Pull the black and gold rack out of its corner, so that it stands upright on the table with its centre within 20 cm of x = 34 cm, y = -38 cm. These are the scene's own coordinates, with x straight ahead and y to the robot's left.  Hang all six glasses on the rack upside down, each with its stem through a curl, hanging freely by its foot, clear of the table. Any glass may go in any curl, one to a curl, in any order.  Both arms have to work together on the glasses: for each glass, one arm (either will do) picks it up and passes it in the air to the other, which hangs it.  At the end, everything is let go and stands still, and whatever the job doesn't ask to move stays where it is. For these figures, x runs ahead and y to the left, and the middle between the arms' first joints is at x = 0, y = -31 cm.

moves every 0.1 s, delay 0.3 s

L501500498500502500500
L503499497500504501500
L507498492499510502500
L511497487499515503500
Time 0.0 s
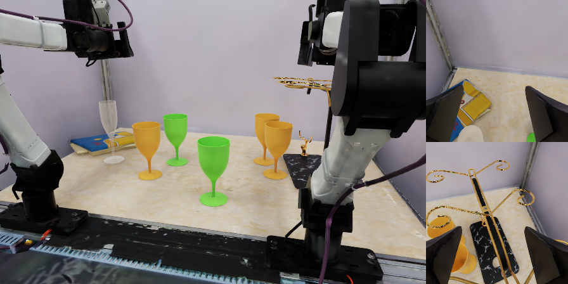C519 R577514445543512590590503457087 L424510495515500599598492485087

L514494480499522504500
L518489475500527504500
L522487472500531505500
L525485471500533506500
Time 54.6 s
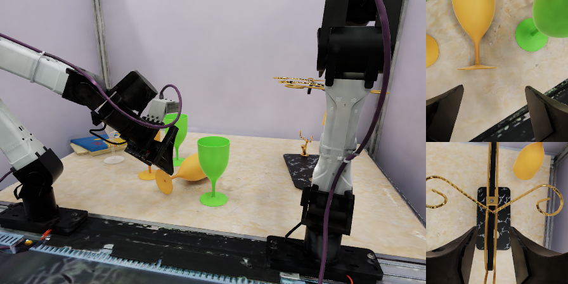C519 R581522453507554584600501491044 L469575418553568550571497430086

L516459540492511510500
L519467540489512512500
L520488534484511517500
L519506527480509520500
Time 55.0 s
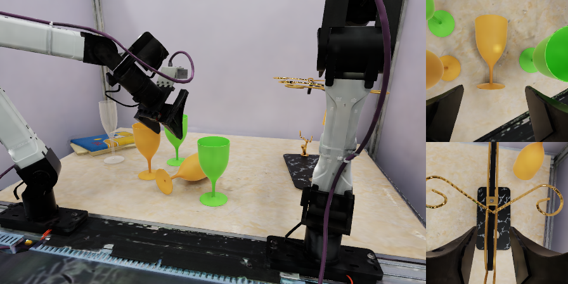C519 R581522453507554584600501491044 L474557432550570551574496433086

L514526515477507522500
L508538507475505524500
L504544501475503523500
L502543499476501522500
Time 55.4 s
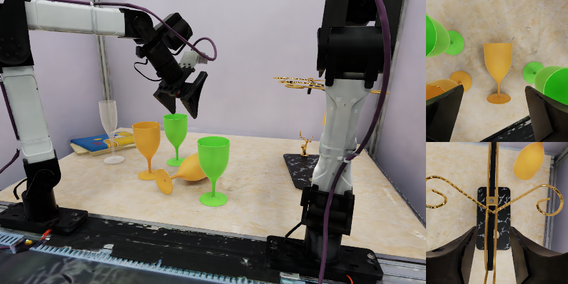C519 R581522453507554584600501491044 L483550447542580542572499431086

L497533496481501517500
L496527495483500514500
L495521494484499512500
L498518497485498510500
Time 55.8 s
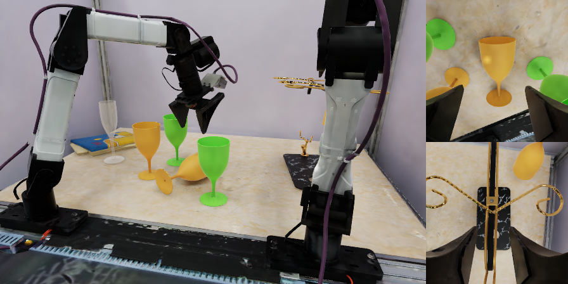C519 R581522453507554584600501491044 L489564451523594526571501430086

L497520497486498510500
L494517495487498509500
L493512495489498508500
L495508495490498506500
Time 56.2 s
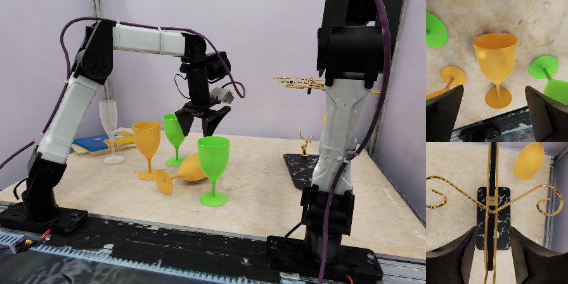C519 R581522453507554584600501491044 L490571451513598517571503430086

L495507496490497505500
L495509496490497505500
L495510496489497506500
L495510496490498506500
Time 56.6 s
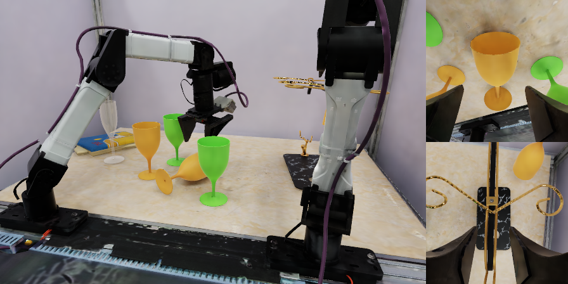C519 R581522453507554584600501491044 L491575451506599512572504430086

L494507496491498505500
L491504494491498504500
L491501494492498503500
L493499495493498502500
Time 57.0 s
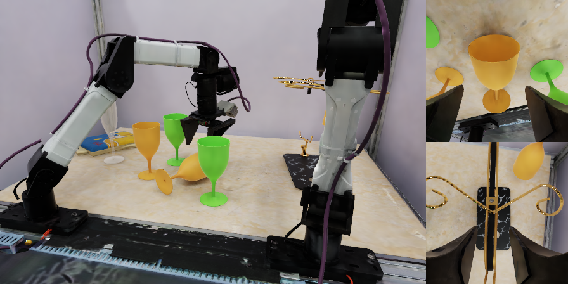C519 R581522453507554584600501491044 L492578452503600509572504431086

L494500496493498501500
L494501496493498501500
L494502496494499502500
L495502496496499502500
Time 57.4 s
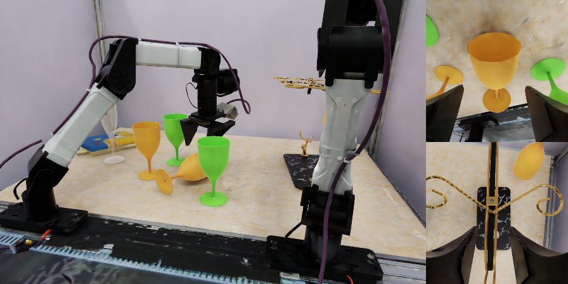C519 R581522453507554584600501491044 L491578451501600507572504431086

L498501496
L500499497
hold
hold
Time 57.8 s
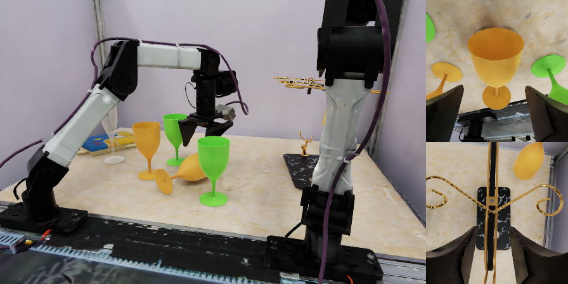C519 R581522453507554584600501491044 L490579451499600502574502432086

hold
hold
R500503502
R500506503500501500500
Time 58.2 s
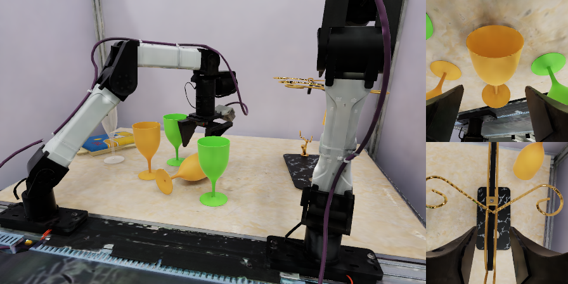C519 R581522453507554584600501491044 L489579450499600501574502432086

R499514506
R498521510500502500500
R499527509
R500525508
R502518506502502500500
R503511505503502499500
R502502505504502499500
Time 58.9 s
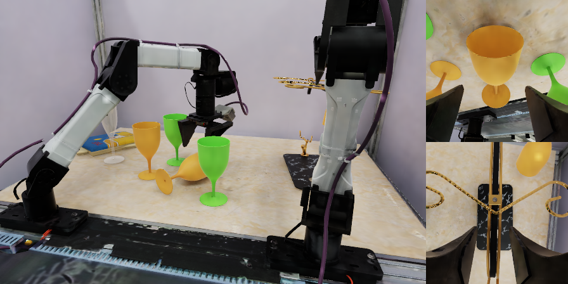C519 R580529455507557582600501492044 L489579450499600501574502432086

R501500504504501499500
R501499503503501500460
R501500502503501500460
R500501501502501500468
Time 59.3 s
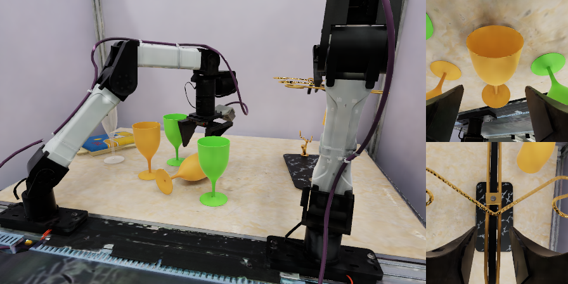C519 R580533456507557582600501491044 L489579450499600501574502432086

R501501501502501500481
R501501501502501500481
R500501501501500500481
hold
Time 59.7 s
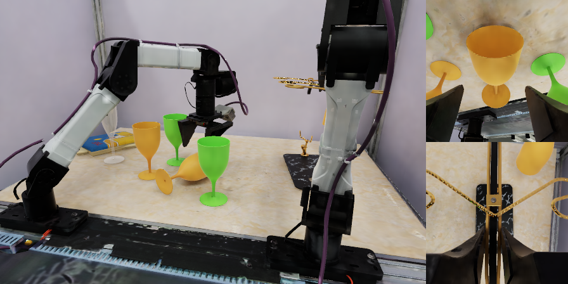C519 R580533456508556583599501490020 L489579450499600501574501433086

hold
R498498501
R496494500
R485494496500496500490
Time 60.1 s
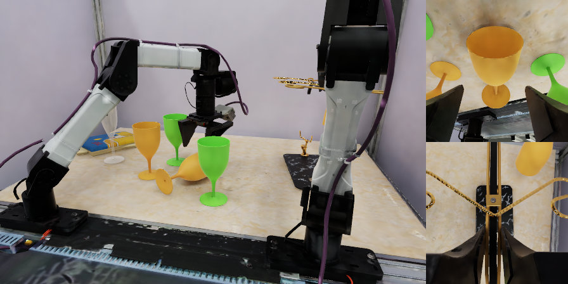C519 R580533456508554583599501489019 L490579451499600502574501433086

R473493493500494500490
R461493489500491500490
R453494486500489501490
R457494487500489502490
R460495487500489503490
R466494490500490503490
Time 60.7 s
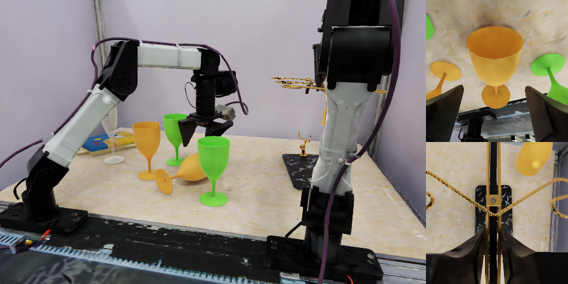C519 R577532455509554583599498490019 L490579451500600502574501433086

R470493491501491503490
R472493492501492503490
R473493492501492503490
R477493493501493503490
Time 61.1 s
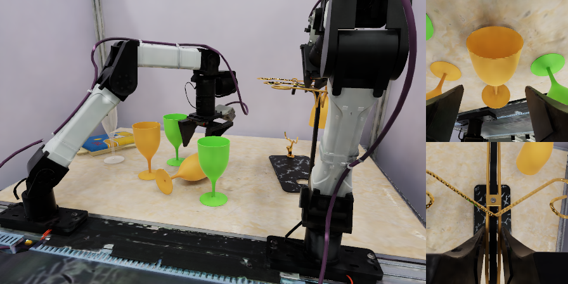C519 R568533453504555583600498497019 L490579451500600502574501433086

R479495494501493503490
R480496494501493503490
R479498494501493503490
R477499494500493503490
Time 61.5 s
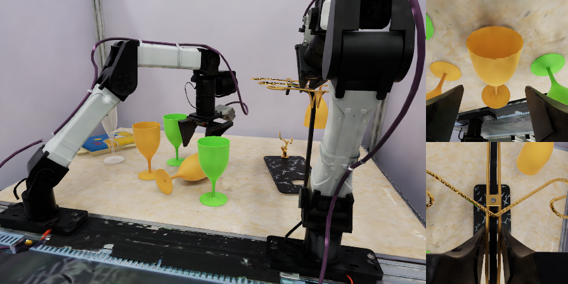C519 R564533452502555583600497499019 L490579451500600502574501433086

R479499495500493504490
R482499495500494504490
R484499496500494504490
R485499496499494504490
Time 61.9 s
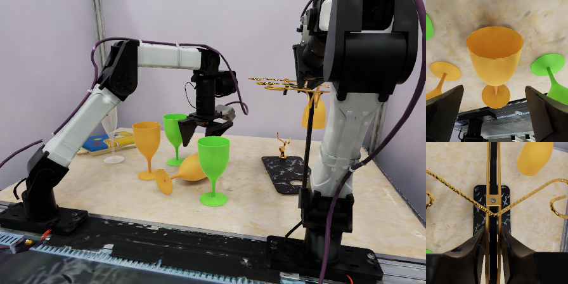C519 R562532451501554584600497501019 L490579451500600502574501433087

R485499496499494504490
R485499496499494504490
R485499496499494504490
R486499496499494504490
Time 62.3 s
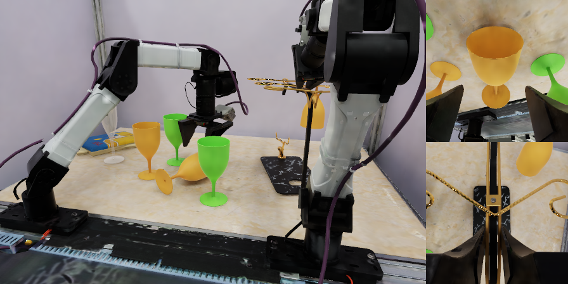C519 R562532451501554584600497501019 L490579451500600502574501433087

R488499497499495504490
R491499498499496503490
R494499499500498502490
R497499499
hold
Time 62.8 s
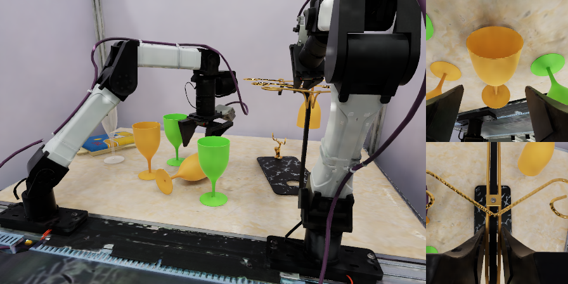C519 R559532450497554584600499505019 L490579451500600502574501433087

hold
R502499501
R502499501
R502499501
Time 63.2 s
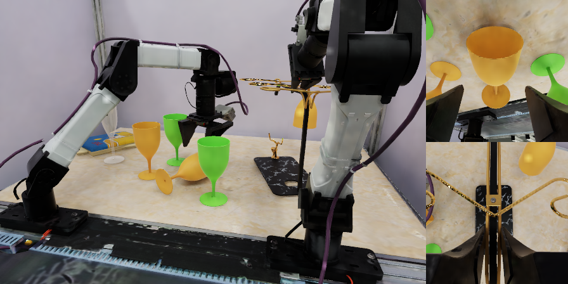C519 R558532450494555584600500507019 L490579451500600502574501433087

R502499501
R502499501
R502499501
R502499501
R502500501 L500504500
R502501501 L500508500
R502501501500501500525 L499518501
R502501501500501500525 L498529500
R502501501500501500523 L497534499
R508501501500503496500 L500532500
R513497501500504494500 L502527502
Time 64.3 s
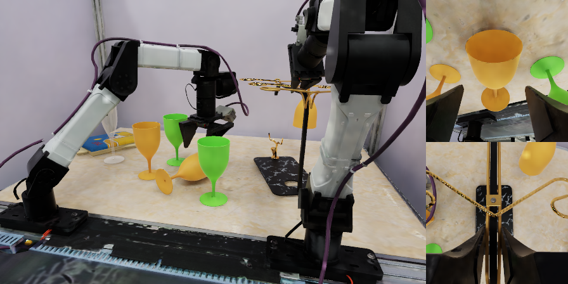C519 R557532450493554584600502508030 L490581451500600502574501433087

R513493501500504494500 L502525502501501497500
R512482501500504495500 L501520502
R512473501500504495500 L500517501
R512474499499503495540 L500510502
